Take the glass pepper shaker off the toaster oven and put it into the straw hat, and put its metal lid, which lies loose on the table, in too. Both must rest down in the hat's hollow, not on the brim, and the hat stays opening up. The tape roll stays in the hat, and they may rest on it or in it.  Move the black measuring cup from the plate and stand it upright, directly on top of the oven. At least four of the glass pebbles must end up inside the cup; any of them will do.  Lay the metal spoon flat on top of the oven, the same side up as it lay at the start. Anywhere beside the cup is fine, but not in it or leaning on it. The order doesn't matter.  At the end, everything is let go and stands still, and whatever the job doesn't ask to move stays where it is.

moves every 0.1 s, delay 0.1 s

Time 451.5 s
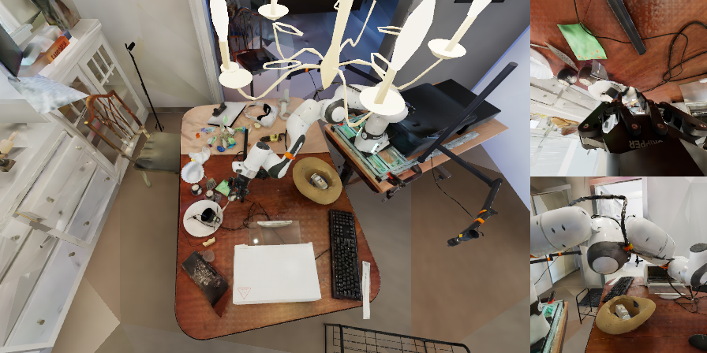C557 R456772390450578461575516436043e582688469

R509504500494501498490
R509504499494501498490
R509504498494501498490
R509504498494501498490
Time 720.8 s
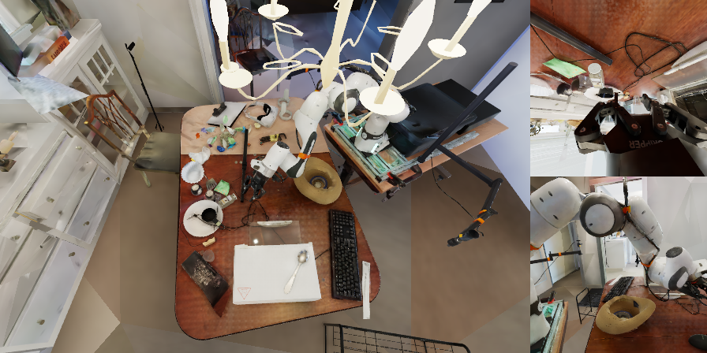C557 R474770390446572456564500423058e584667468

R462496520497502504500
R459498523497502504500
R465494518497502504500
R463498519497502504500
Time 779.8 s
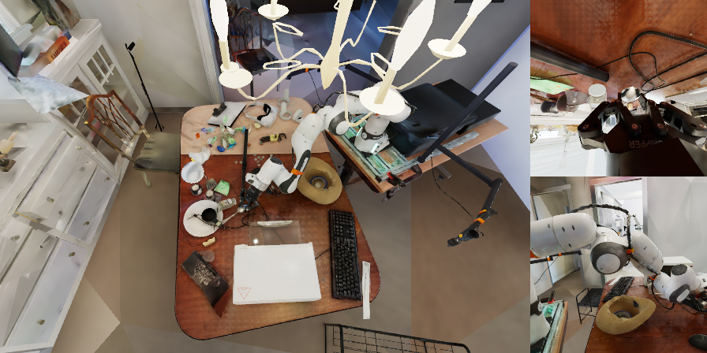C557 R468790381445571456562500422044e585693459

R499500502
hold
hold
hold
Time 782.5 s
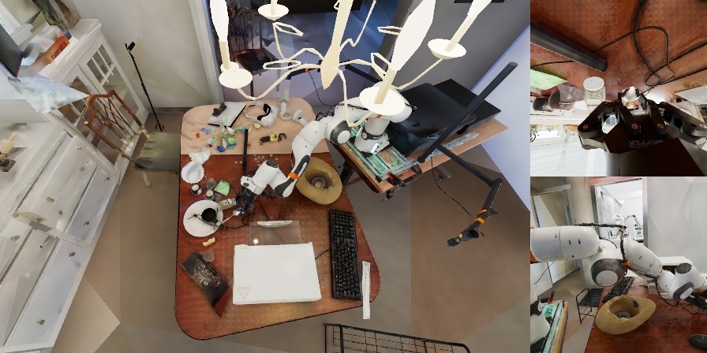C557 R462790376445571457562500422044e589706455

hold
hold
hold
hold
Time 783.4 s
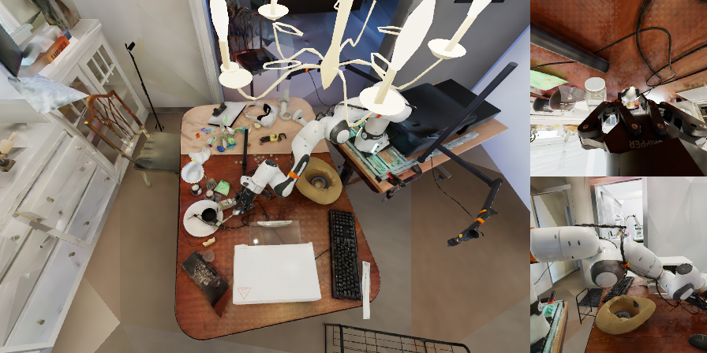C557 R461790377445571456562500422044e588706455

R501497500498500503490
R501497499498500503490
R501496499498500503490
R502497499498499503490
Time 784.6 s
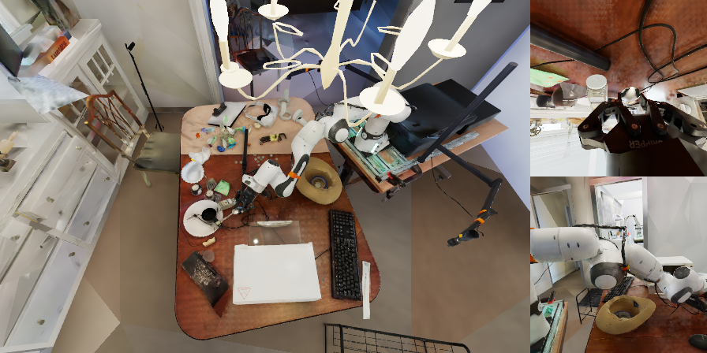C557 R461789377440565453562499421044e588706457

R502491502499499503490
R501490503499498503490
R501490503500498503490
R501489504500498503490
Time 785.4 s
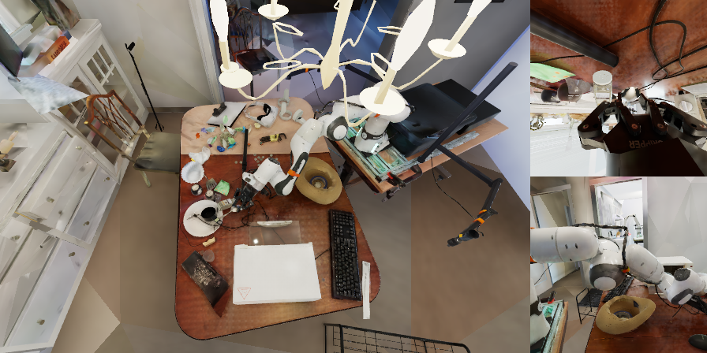C557 R459786380438561451562501422044e587705459

R500485504502498501490
R500485504502498501490
R500486507503498500490
R500488510504498500490
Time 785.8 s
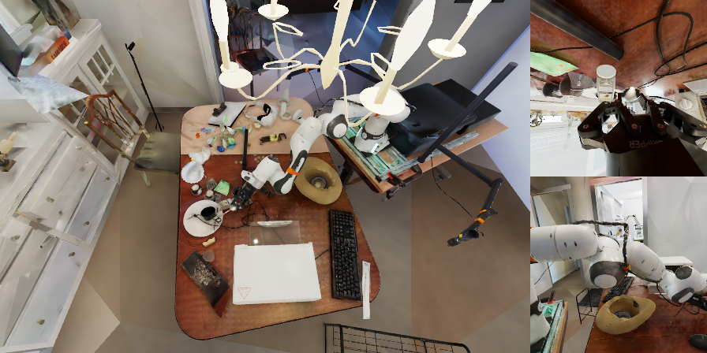C557 R458783380438561451564503423044e586703460

R502489512505497500490
R503491513506495499490
R505492514506494499490
R506493515507493498490
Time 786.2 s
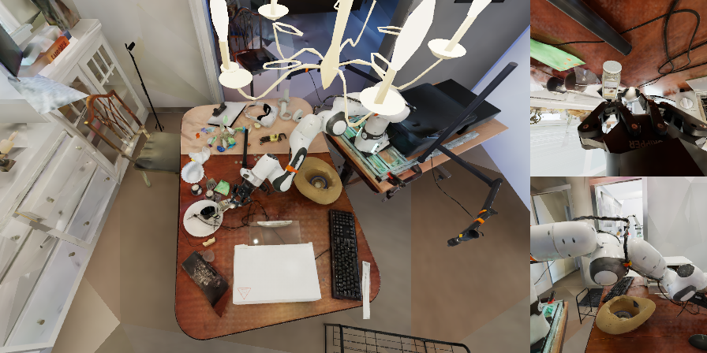C557 R456780383438562451565506424044e585700462

R507493514507492498490
R508493512507492498490
R509493512506492498490
R509493511506492499490
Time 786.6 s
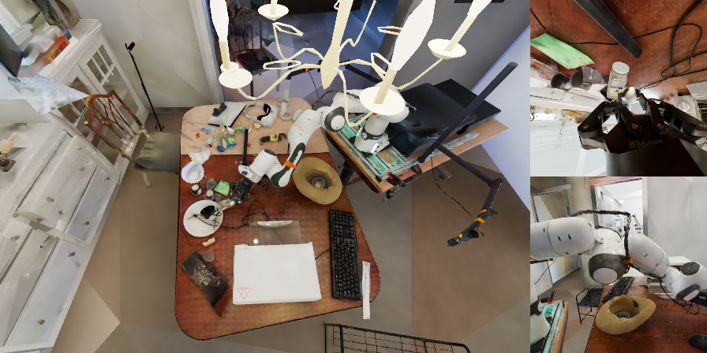C557 R456779387441564452569510428044e583696466

R508493512506491499490
R508493512507491499490
R507492512507492499490
R507492512507492499490
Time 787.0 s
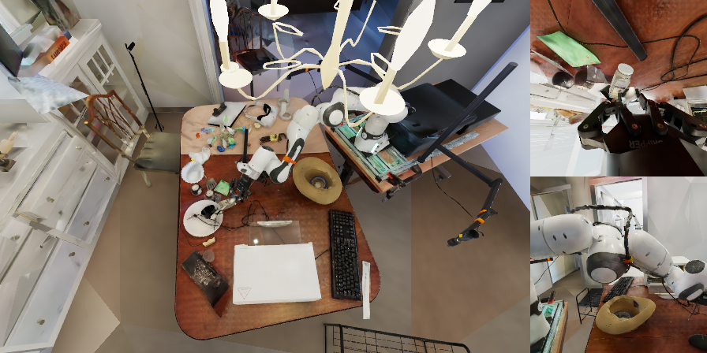C557 R456778390444567451574513434044e582693470

R507492512507492499490
R507493509505493499490
R506494509505494499490
R506494509505494499490
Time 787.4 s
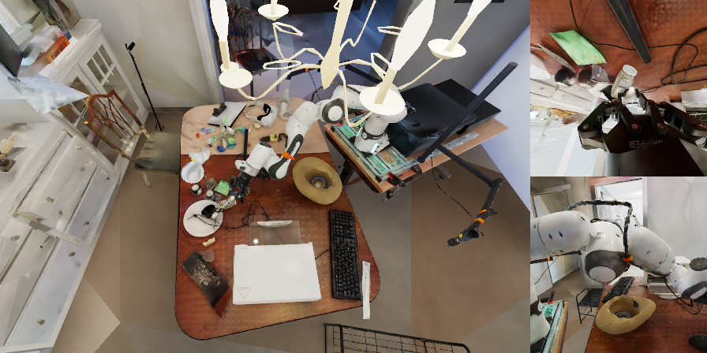C557 R456777393447569451578516439044e581691473

R506495508505494499490
R506494509505494500490
R505494510505494500490
R505494509505495500490
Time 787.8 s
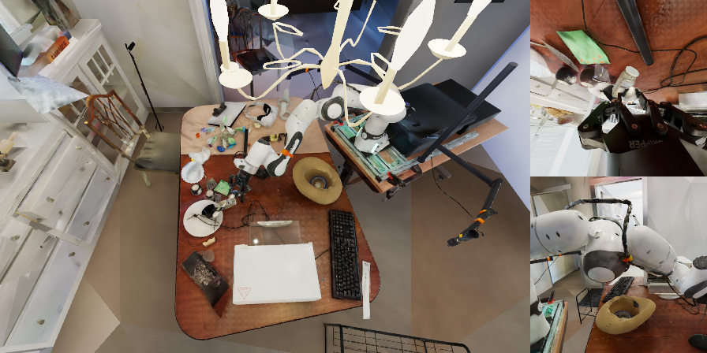C557 R455776396449570450580518444044e581690475

R506495507504496499490
R507496504503497499490
R507496502503498499490
R507497502503498499490
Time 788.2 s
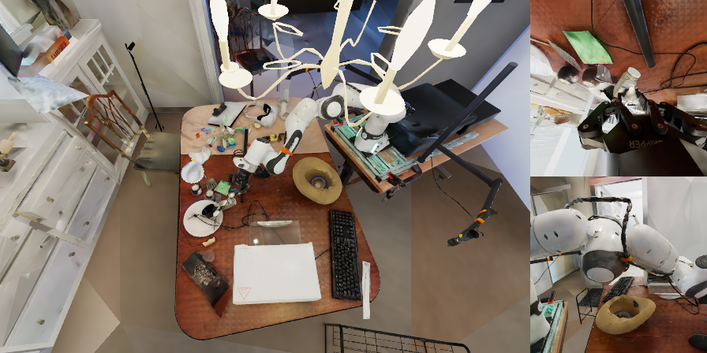C557 R455776397450571450582519445044e581689476

R507497502503498499490
R505497503
R503498504
R502499504
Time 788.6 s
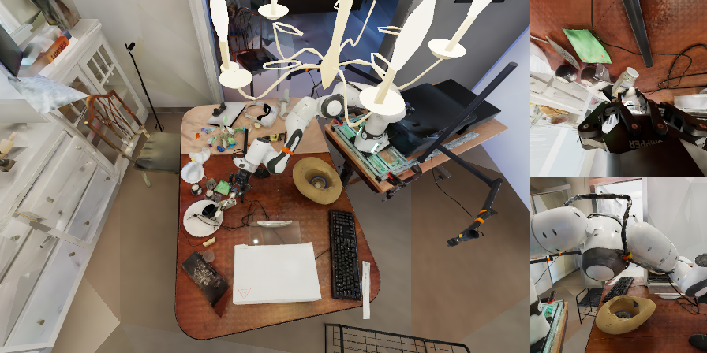C557 R456775397451572451583520448044e581688477

R501500502
hold
hold
hold
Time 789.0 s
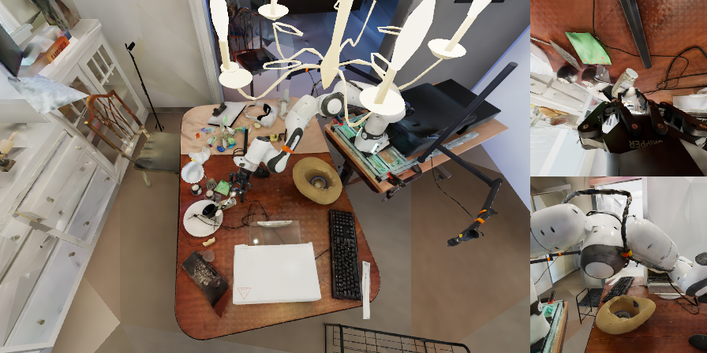C557 R457775398452573451583519448044e581686478

R498500499
R498500499
R498500499
R498500499
R498500499
R498499499
R497499499
R497499500
R497499500
hold
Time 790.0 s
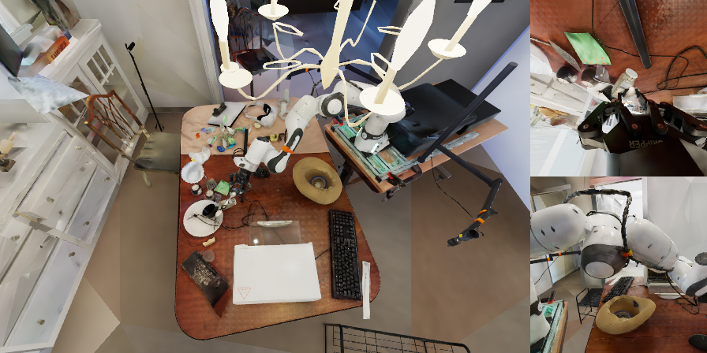C557 R457775397452573451583520448044e581686478

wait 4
R499500502501499500490
R498497504503497499490
R496495506506496499490
R496493507507494499490
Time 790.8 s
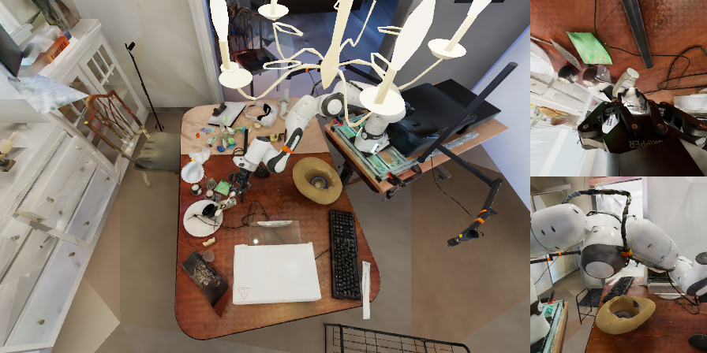C557 R456774398452574452583520448044e581686477

R496492508509493499490
R497491508509492499490
R497492509509492499490
R497492509509492499490
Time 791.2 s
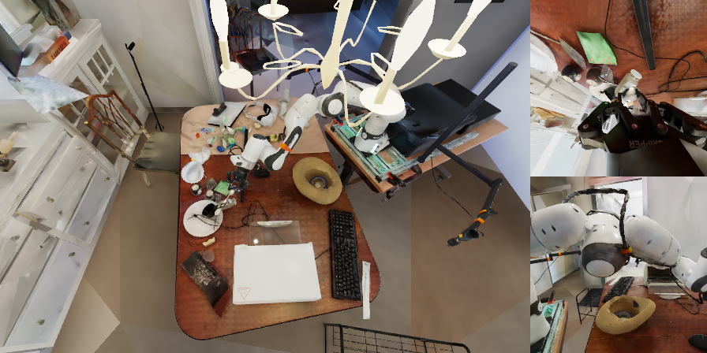C557 R455772400455577455585522453044e581686477

R497494509508492500490
R498495508507491500490
R498496508506491501490
R498497508506491501490
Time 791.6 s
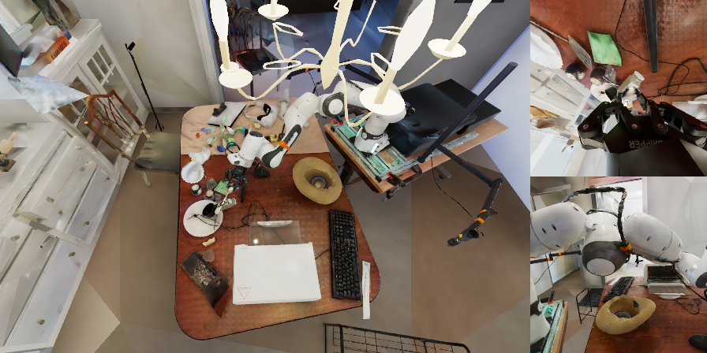C557 R453771402457580458588525459044e581685476

R498497507505492501490
R498497507504492501490
R498497506504492501490
R497497506504491501490
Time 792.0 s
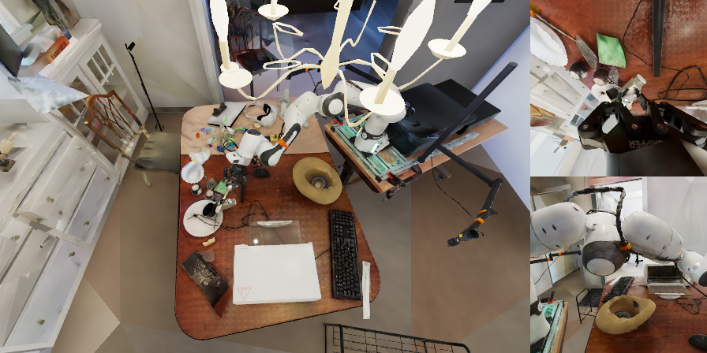C557 R452770405458581459589528465044e581685476

R497498506504491501490
R496498505503491501490
R496499505503491501490
R496500505502492501490
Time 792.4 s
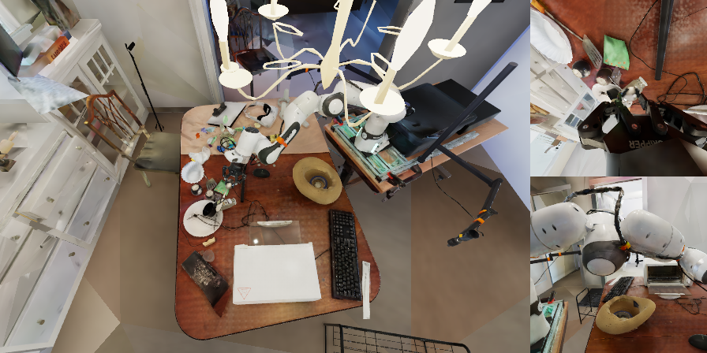C557 R450768407460583461591531472044e581685476

R495501505502492501490
R495502505502492501490
R496503503501493501490
R498503501500495501490
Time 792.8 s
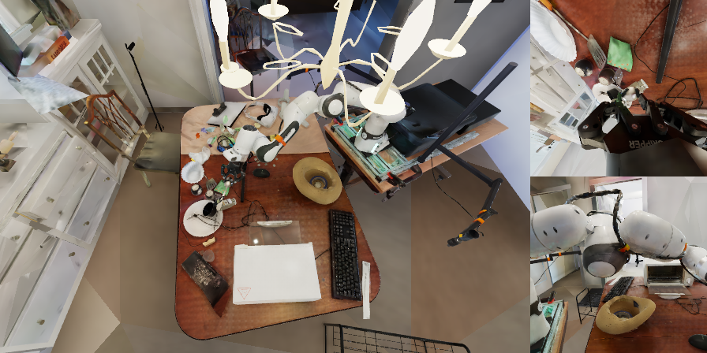C557 R449767409461584461592532478044e581686476

R500504499500496500490
R501504499499497500490
R501503499499497500490
R501503499499497500490
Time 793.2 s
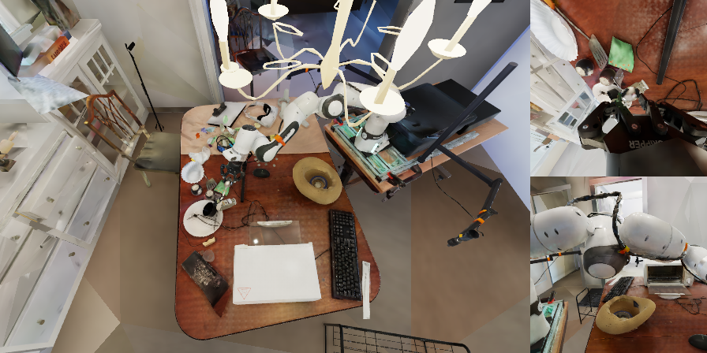C557 R449767409461584461592533480044e581688475

R501503500
R500502501
hold
hold
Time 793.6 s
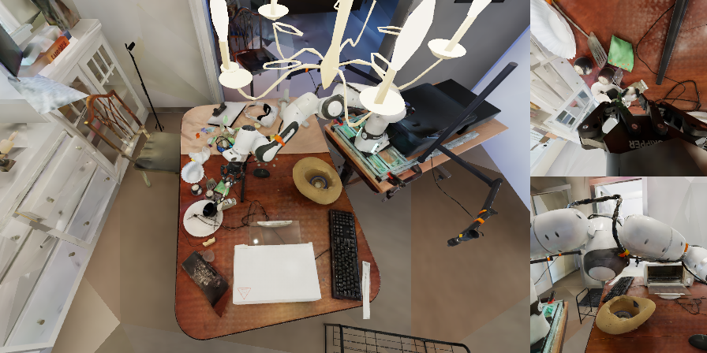C557 R449768409462583460593533481044e581689475

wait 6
R502500499
R503500499502500499490
R505501499
R506501498
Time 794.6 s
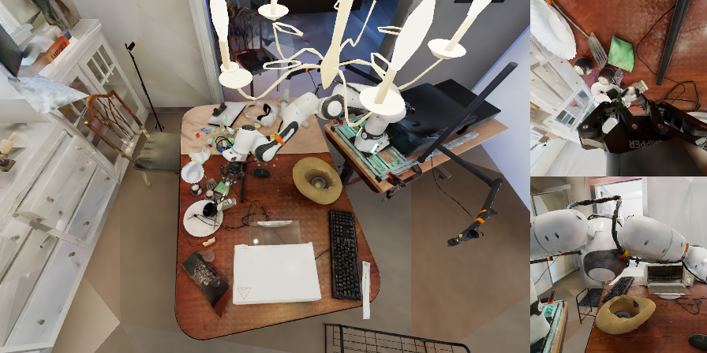C557 R449768409463583460593533482044e581689475

R506501499
R507501500
R507501501
R507501502
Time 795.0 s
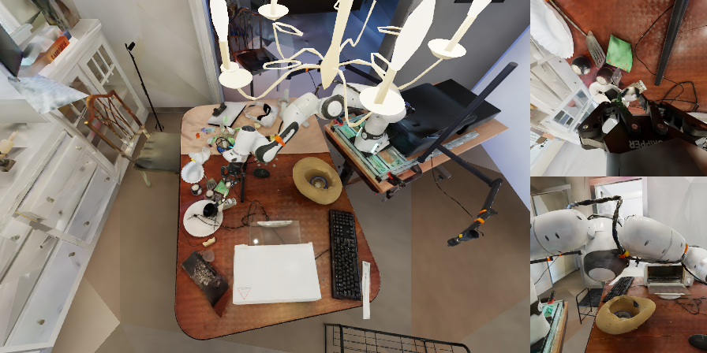C557 R450769408463584460593532483044e581689475

R506501504500502500490
R506501505
R506501506499502501490
R506501506
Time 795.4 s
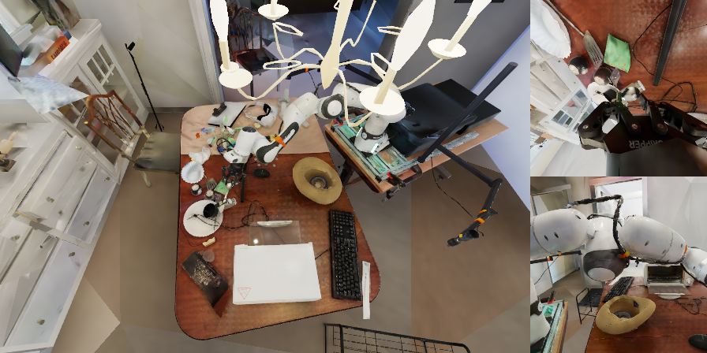C557 R451771408463584459593533483044e581689476

R507501505498502501490
R507501505
R507501504498502500490
R507500503497501500490
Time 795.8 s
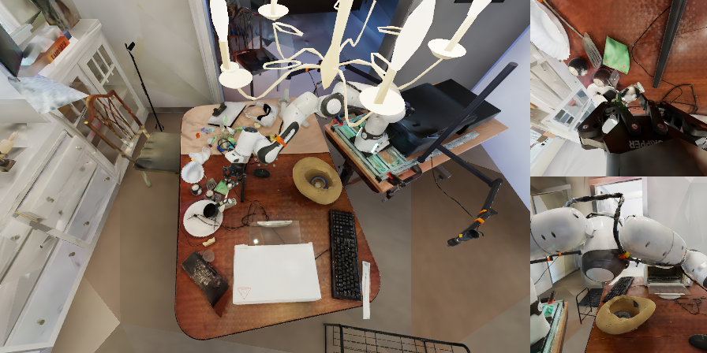C557 R451772409463583458593533482044e581688478

R507500503497501500490
R507500503497501501490
R507501503497501501490
R507501503497501501490
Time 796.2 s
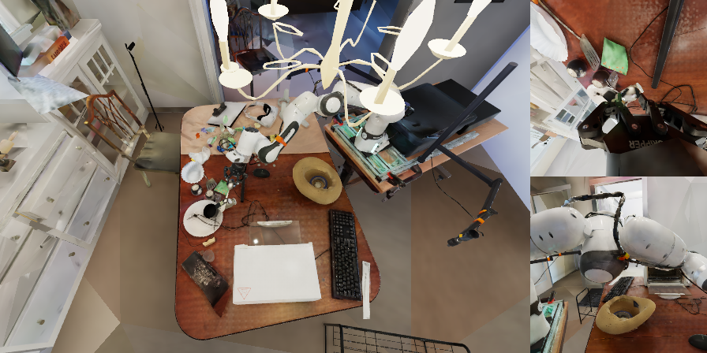C557 R452773410462582457593533481044e580688480

R507502503497500501490
R507502503497500501490
R507502503497500501490
R506502503497500502490
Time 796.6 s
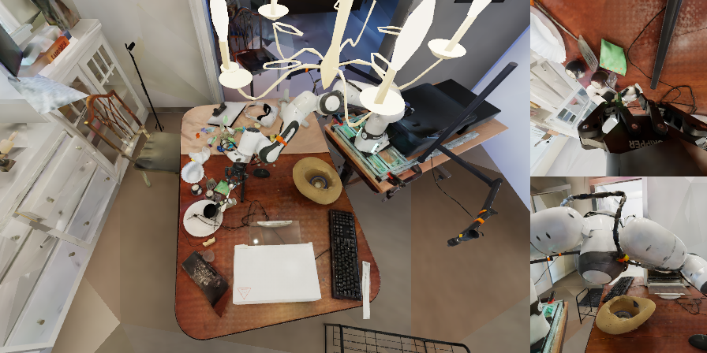C557 R453775410462581455592533480044e580688482

R506503502497500502490
R506503502496500502490
R505502501497500501490
R504501501
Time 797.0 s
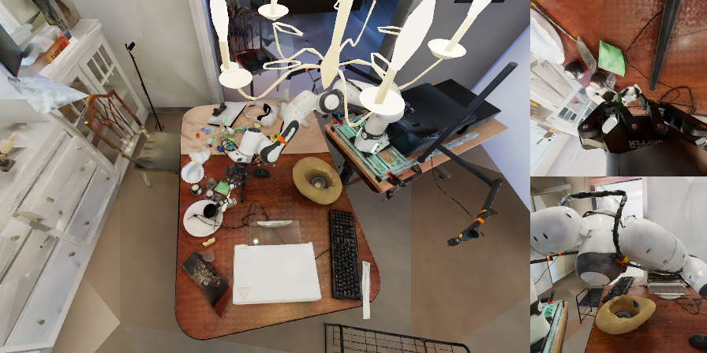C557 R454776411461580454592533479044e580688484

R503500500
R502500499
R502500499
R502500500
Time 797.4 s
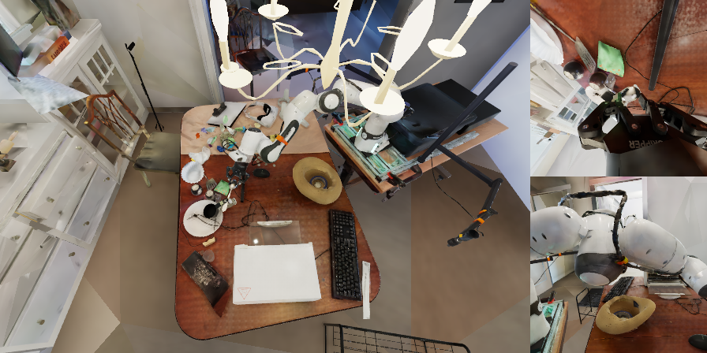C557 R455776411461579453592533479044e580688485

R502500500
hold
hold
hold
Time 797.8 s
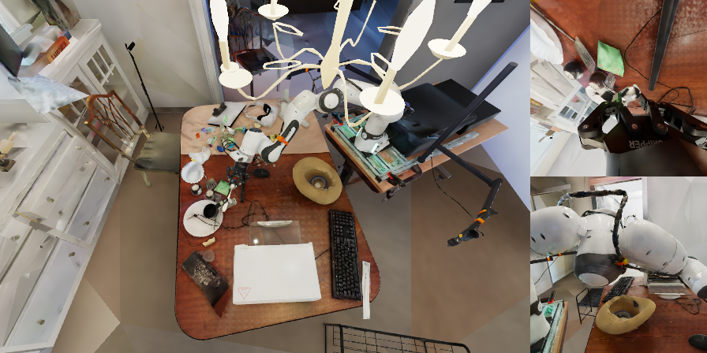C557 R455776411460578452592533479044e580688485

hold
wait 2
R505499502
R511499504
R517497506
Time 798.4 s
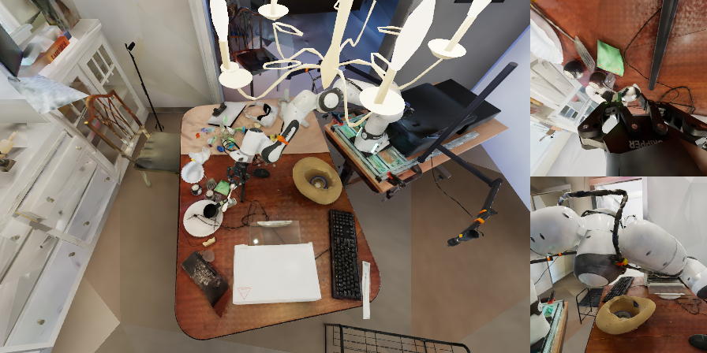C557 R455776411460578452592533478044e580687486

R522494509
R526487510
R528481511
R530472508
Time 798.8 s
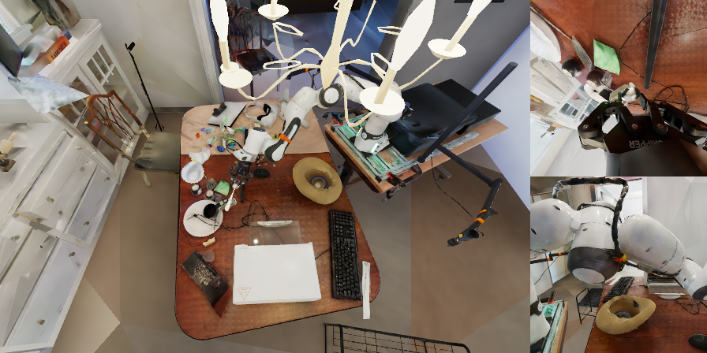C557 R460775411460577450592534479044e581682491

R532465506503501498490
R534461492502503497490
R535460480501504496490
R533465471500505496490
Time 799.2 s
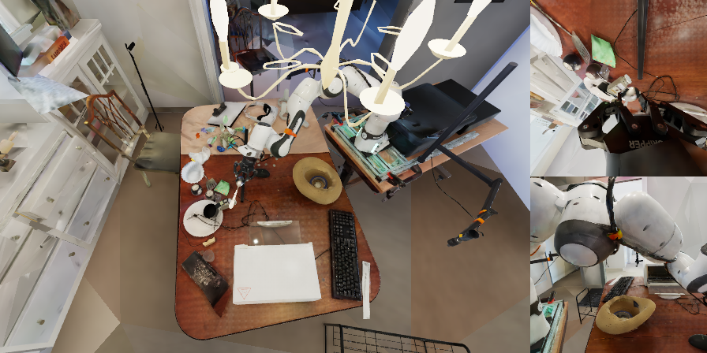C557 R467765410460576449592533478044e582671494

R529470467500505496490
R525474466500506496490
R516482477501506497490
R513481476500506497490
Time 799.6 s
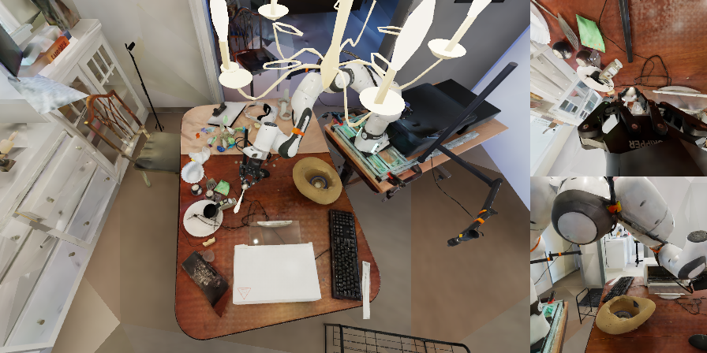C557 R476756399462576448592529475044e584661491

R512479474500506497490
R513475469499507497490
R510479476500506498490
R511478474499506498490
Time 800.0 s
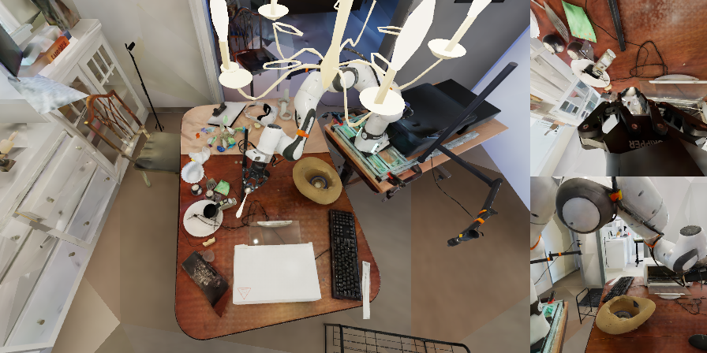C557 R480752390462577448592525471044e586656486

R512476472499506498490
R513474468498506498490
R510479475499505498490
R511478472499506498490
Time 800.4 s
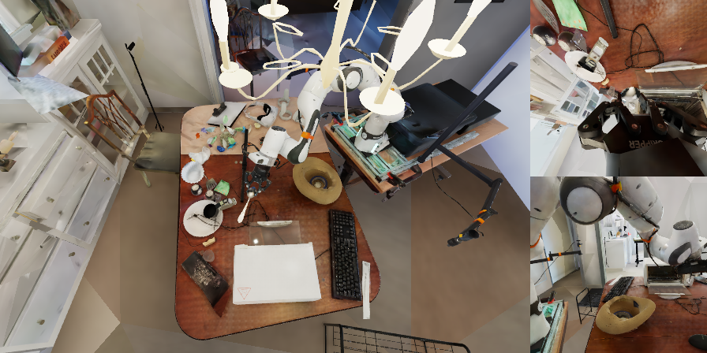C557 R485746381463576447592522467044e588652481

R511476471499506498490
R513474466499507498490
R510477473499506498490
R511477470499506498490
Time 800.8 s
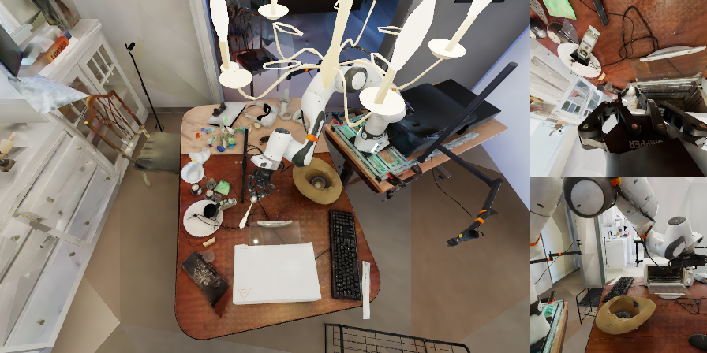C557 R489741372463576447591519464044e590649476

R512477469498506498490
R514477464498506497490
R510481471499505498490
R510481468499505498490
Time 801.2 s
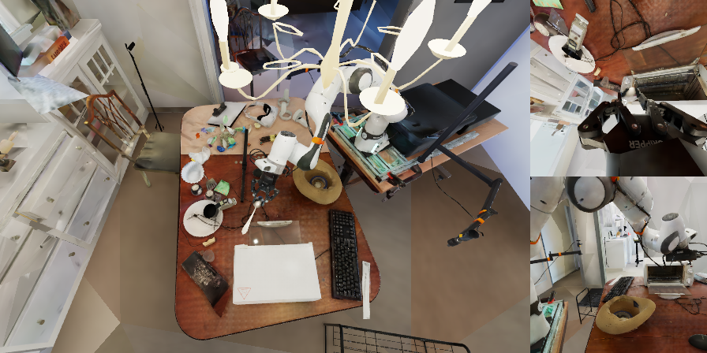C557 R494736362463575446590516460044e592646470

R510482465498506498490
R511482459498506498490
R507484466498505498490
R508485462498505498490
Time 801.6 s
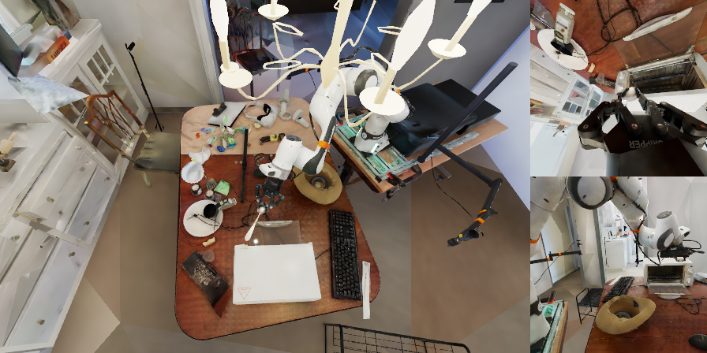C557 R499733353463575446589513457044e595644464

R508487460498506498490
R510488456498506498490
R508490463498505498490
R509491460498505498490
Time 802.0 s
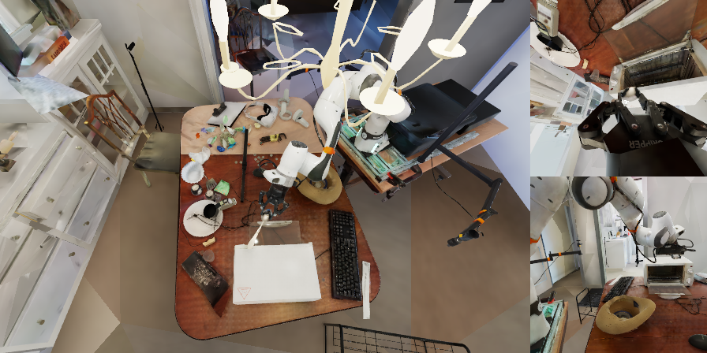C557 R503732343463575445588510454044e597644457

R509494458497506497490
R510497453497506497490
R508498460498505498490
R509501456498504497490
